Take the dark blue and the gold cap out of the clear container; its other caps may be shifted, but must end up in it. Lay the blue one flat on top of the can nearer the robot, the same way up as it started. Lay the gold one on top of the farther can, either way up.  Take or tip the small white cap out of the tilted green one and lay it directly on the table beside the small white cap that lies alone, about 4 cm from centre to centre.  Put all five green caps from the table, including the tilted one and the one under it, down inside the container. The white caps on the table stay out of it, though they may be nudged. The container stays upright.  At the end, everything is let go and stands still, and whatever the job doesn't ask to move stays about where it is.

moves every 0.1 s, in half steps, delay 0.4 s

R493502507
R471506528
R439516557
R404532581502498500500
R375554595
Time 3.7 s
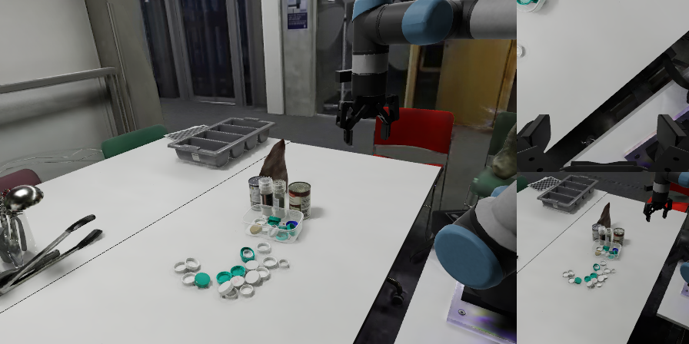C524 R563571437502600497598499522085

R354574600502496502500
R341596596
R337614582
R347622565500498500500
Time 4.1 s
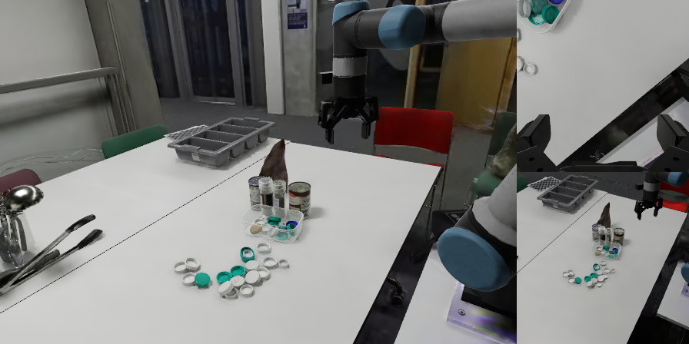C524 R545576452502600499597499523085

R367618546
R395602528
R433570513500498500500
R470538504
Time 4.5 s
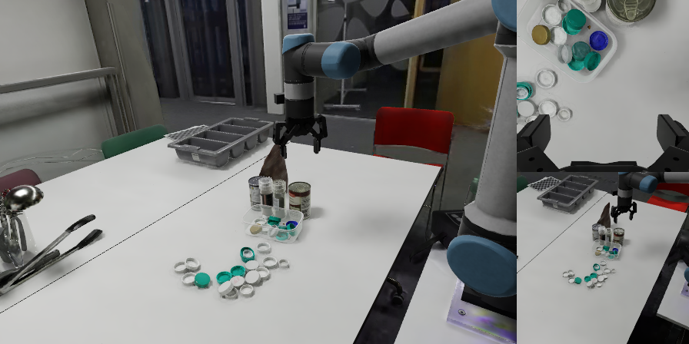C524 R520593466501600500597500524085

R494514499
R502508498
R502508498
R502508498
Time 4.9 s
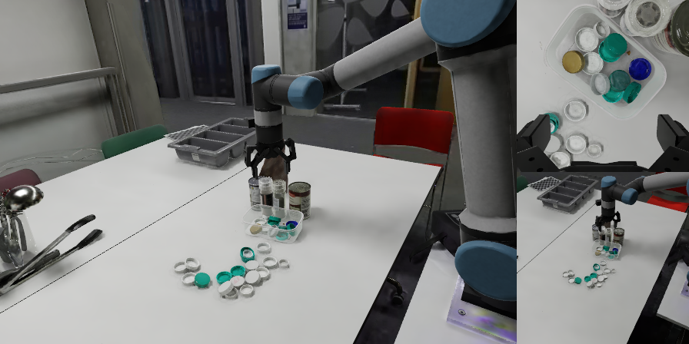C524 R505605470500600501597500526085

R502508498
R502506498
R502504498
R502504498
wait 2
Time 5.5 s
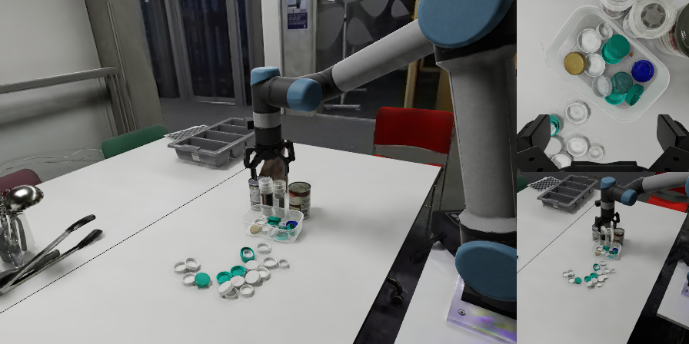C524 R505606470500600500597500526085

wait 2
R505514505500506500500
R514548516502522502500
R530592530507542505500
R547620536509556507500
R557624535509560507500
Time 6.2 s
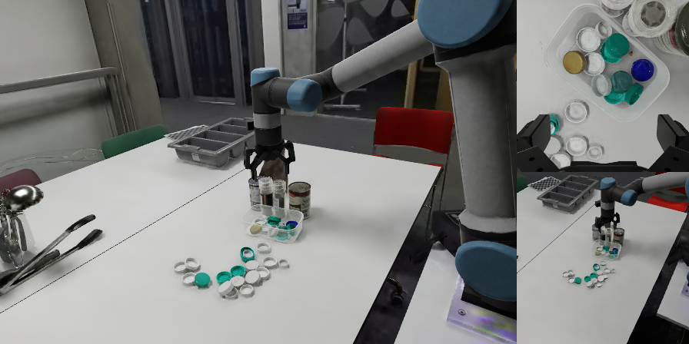C524 R506608470500600500597500524085

R556604525507554507500
R540570515507538505500
R521532507504518503500
R507508505
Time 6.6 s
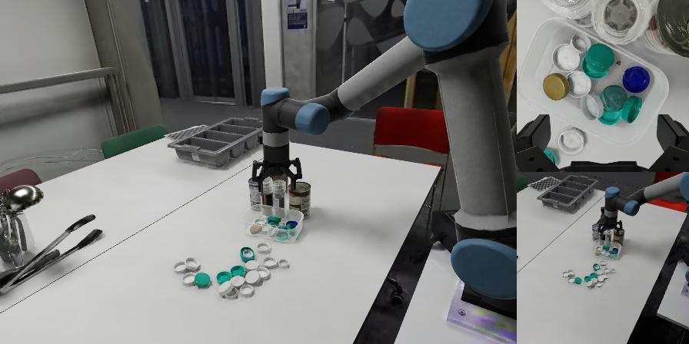C524 R513625475497600505600503496085

hold
hold
hold
R502506502500508502460
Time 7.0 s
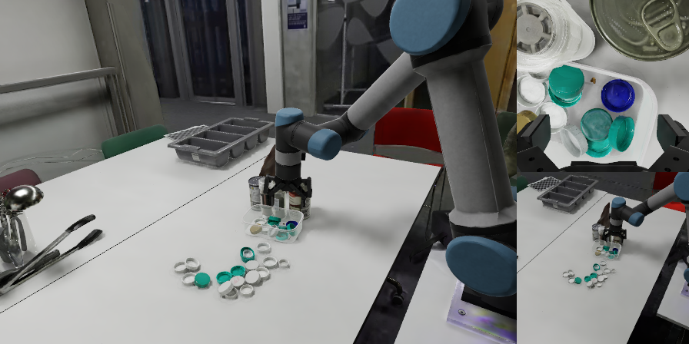C524 R518634476496600508598506480085

R502512502503516506460
R502518502505522507460
R502518502505520509460
R502518502505520509465
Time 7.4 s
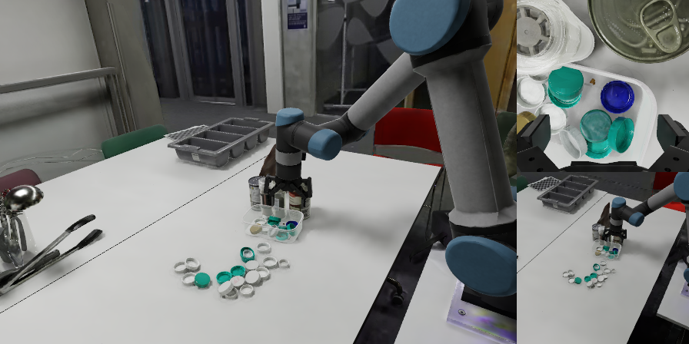C524 R518635477496600508598506479082

R502518502503520510477
R500524502503514506491
R499530504500506502500
R497534504
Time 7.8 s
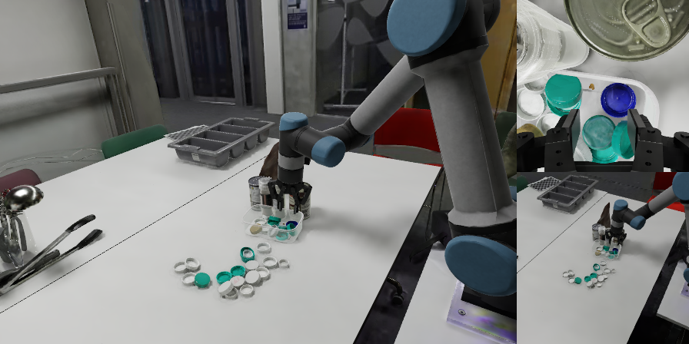C524 R518638477492599512594512467024

R497532504
R497532504
R497532504
R497532504
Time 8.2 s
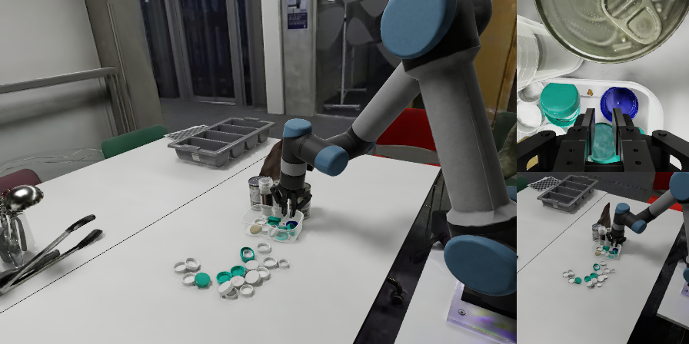C524 R518643477490599513591514461016

R497520504
R496512503
R498506502
R498504502
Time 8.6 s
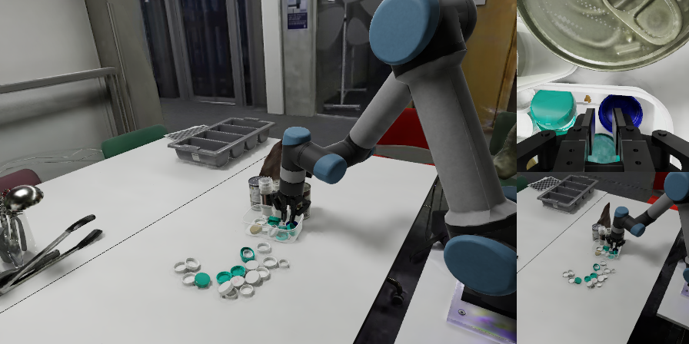C524 R518648478490599513591514461016

hold
hold
hold
hold
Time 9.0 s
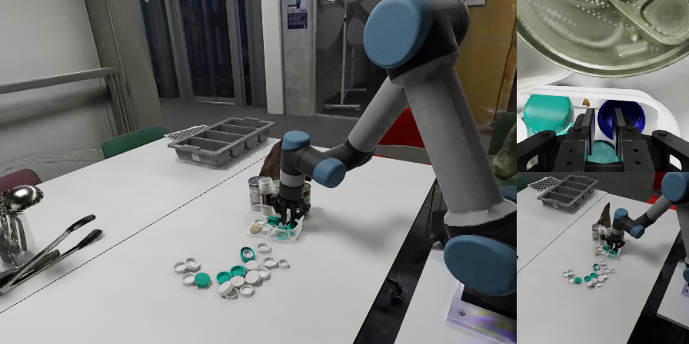C524 R518650478490599513591514461016

hold
R498500500500500500484
R500500500500500500484
R500500500500500500487
R500500500500500500493
R502488498500500500493
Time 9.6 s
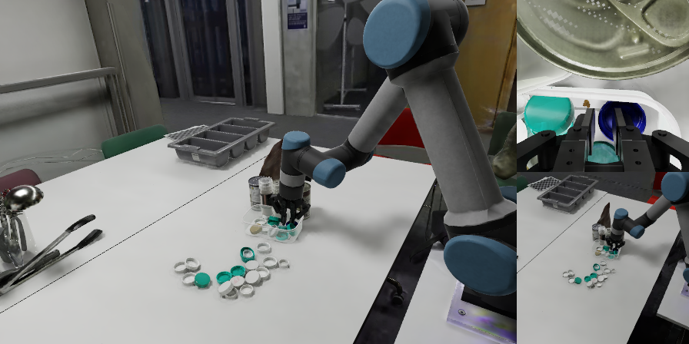C524 R517650478490599513591514461013

R503474496500500500493
R505440491500492500494
R507410489502482500494
R511386489502468498494
R513378492504462497494
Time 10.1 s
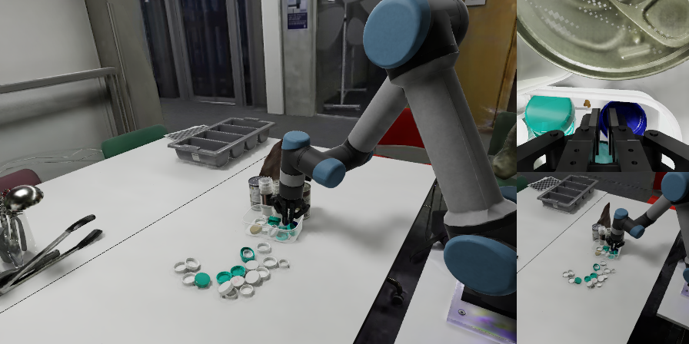C524 R518649478491599513591514461006

R515382510504460497494
R518388528504462497494
R514428526502476500494
R506460513502490502494
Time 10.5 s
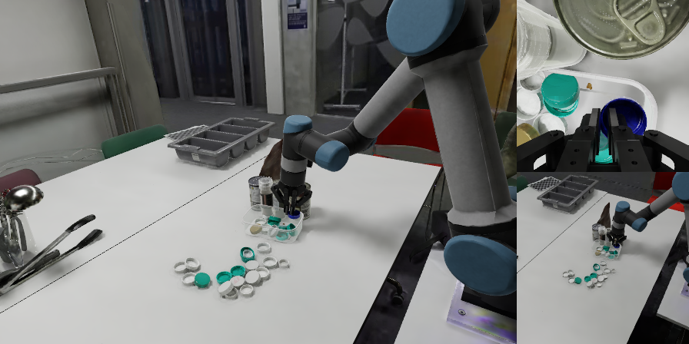C524 R520634476491599511596512476006

R500486502
R498486502
R498486502
R498486502
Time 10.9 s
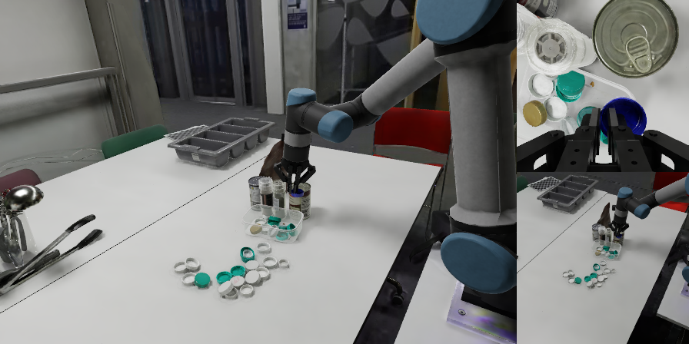C524 R522621479490599510599511493006

R500490502
R500494500
hold
hold
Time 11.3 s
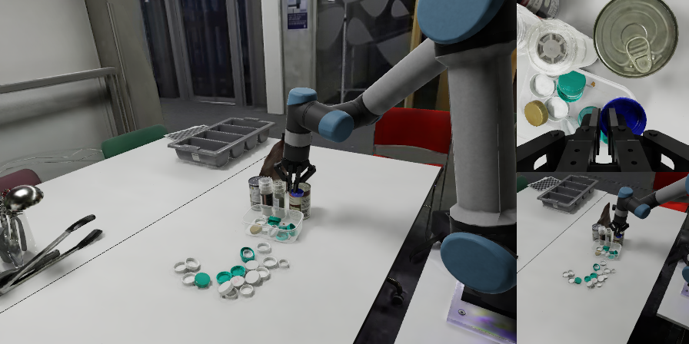C524 R522620479490599511599511493006

hold
R500500500500498500494
R501498504500492498494
R503498508501482496494
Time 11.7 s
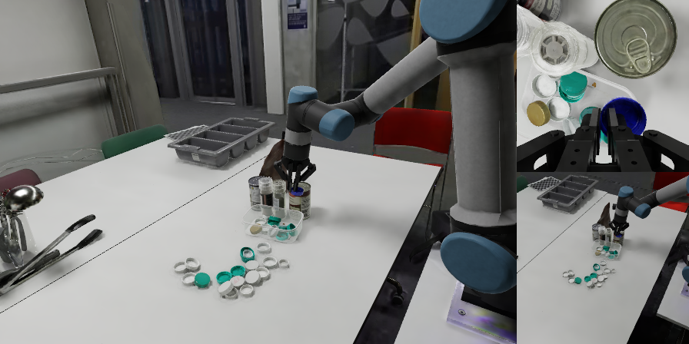C524 R522620479489599511599512493006

R504498514501472496494
R506502517501464494494
R507502521501458494494
R509504523501454492494
R511506525501450492494
R511508525499446492494
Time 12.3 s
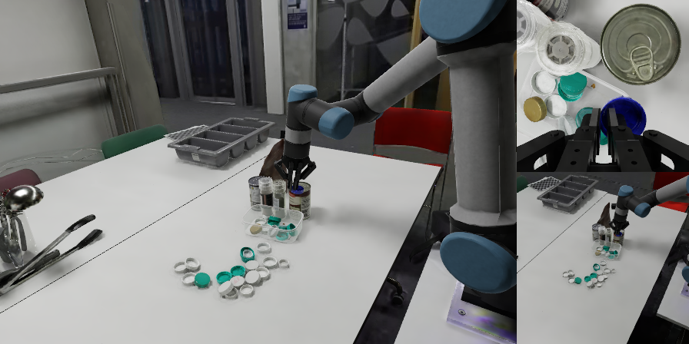C524 R522618481490599510599509512006

R511508525499444492494
R511508525499444492494
R511510525499446492494
R511510523499448492494
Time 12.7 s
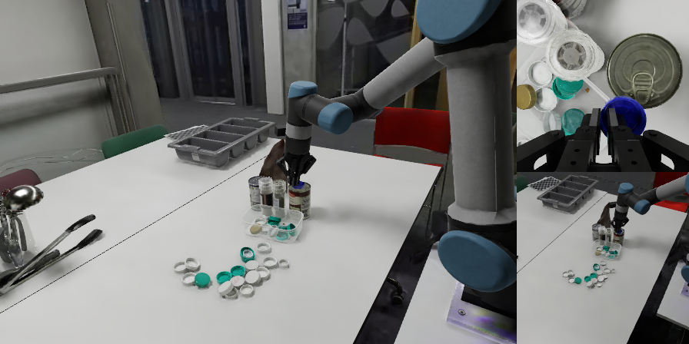C524 R524617485491599509592505538006

R511512521497454494494
R511510519497458494494
R510512517497466496494
R508512511497474496494
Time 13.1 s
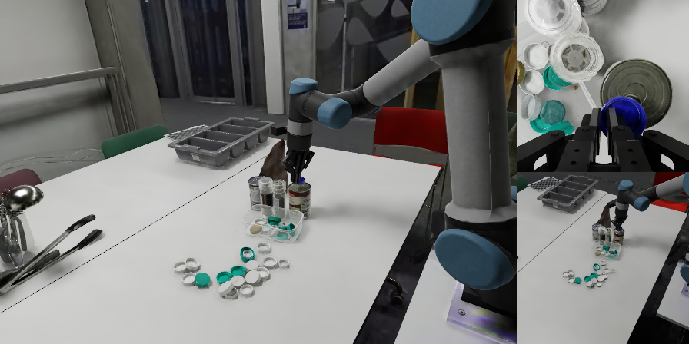C524 R526617489492599507574501567006

R505514507497486496494
R503514504497494496494
R500514502
R500512500
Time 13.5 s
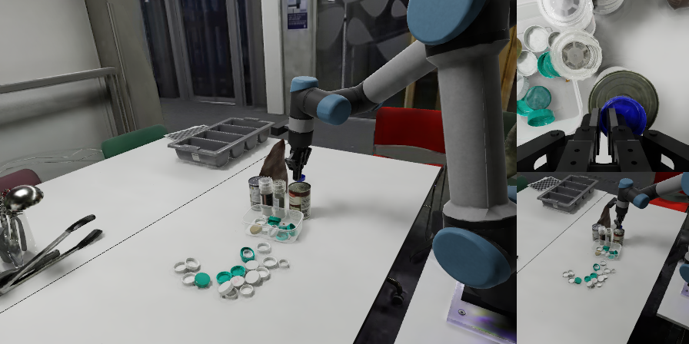C524 R527616492492600506557500582006

R500514500
R502514500
R500510500
hold
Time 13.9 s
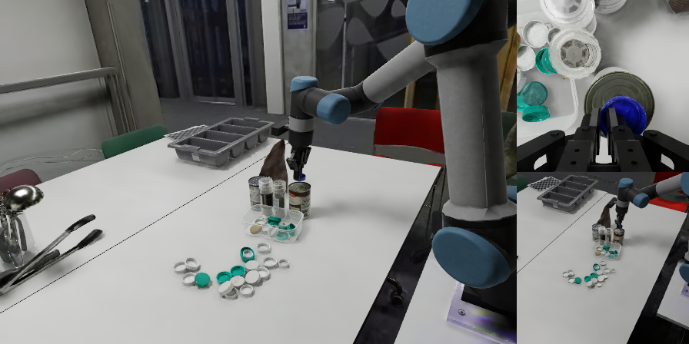C524 R527616493493600505555500584006

hold
hold
hold
R500512500
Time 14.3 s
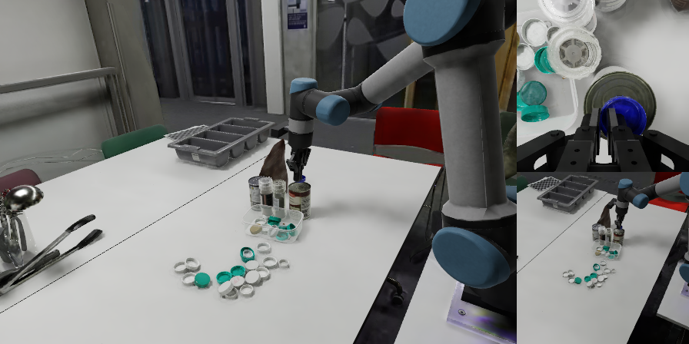C524 R527618493493600504555500584006

R500524500
R500534500
R502530500
R502522500
R502514498
R500508498
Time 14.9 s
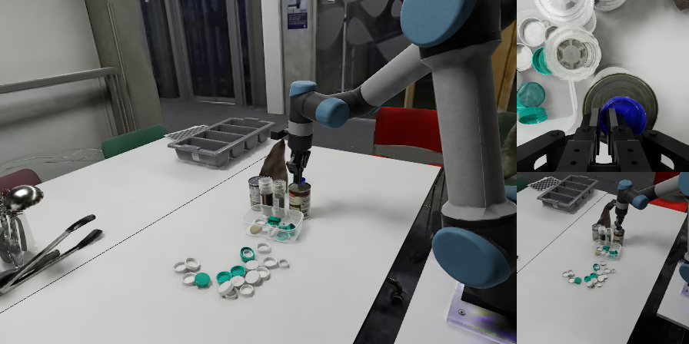C524 R527621493493600504555500584006

R502504498
hold
hold
R500502500500500500514
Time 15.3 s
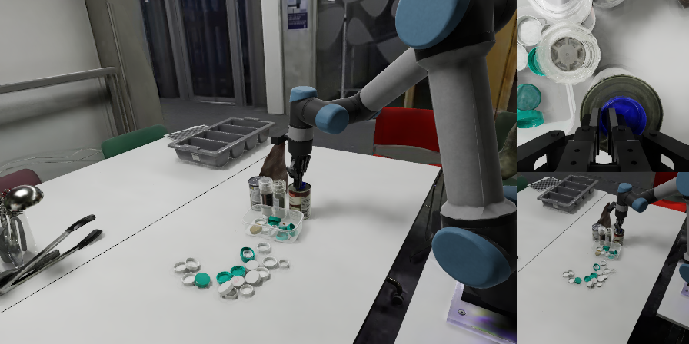C524 R528624493493600504555500584006

R500500500500500500511
R500500500500500500511
hold
R495470493
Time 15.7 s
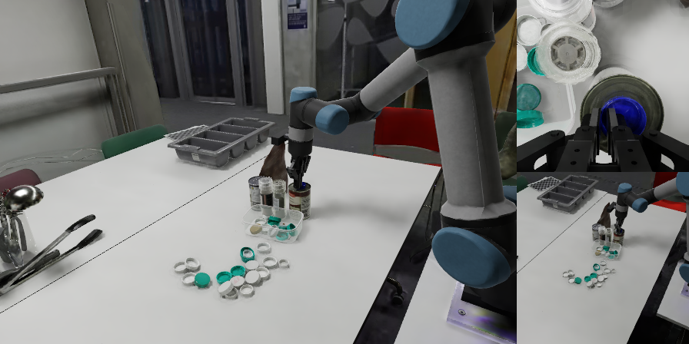C524 R528624493493600504555500584011

R490442485
R473422465500484500500
R461420453502468498500
R447418436502458498530
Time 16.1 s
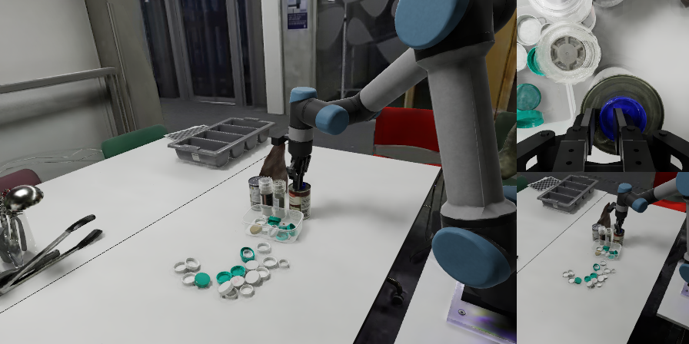C524 R527622492494600504555500584017

R444416431502458498530
R461440453502474500527
R483464480502488502515
R498484502
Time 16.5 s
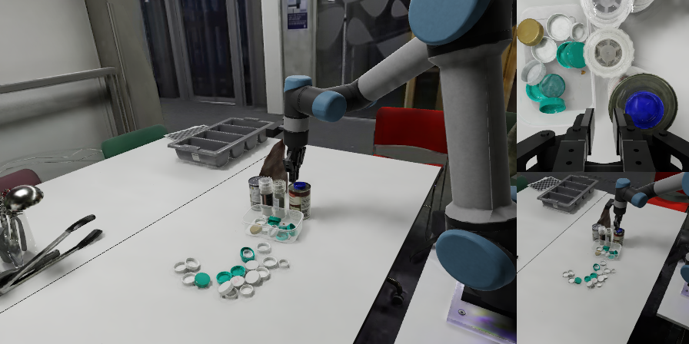C524 R522612484495600502541500591019

R498484502
R498486500
R498486500
R498490500
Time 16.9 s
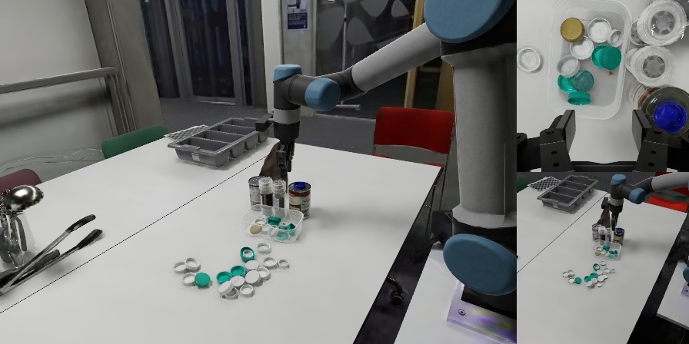C524 R517606479495600501531500595047

R498494500
R500496500
hold
hold
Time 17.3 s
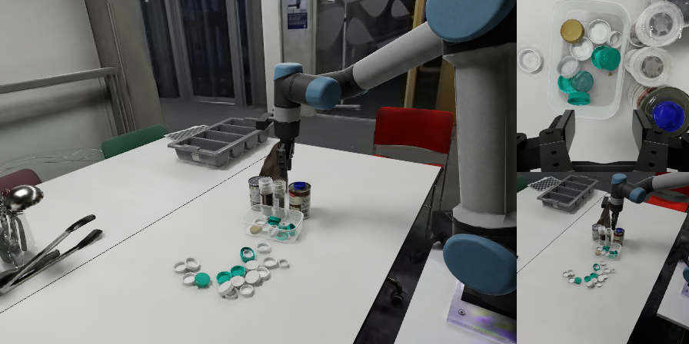C524 R517605479495600502531500595047

hold
hold
R496504501500496498500
R486516502502484498500
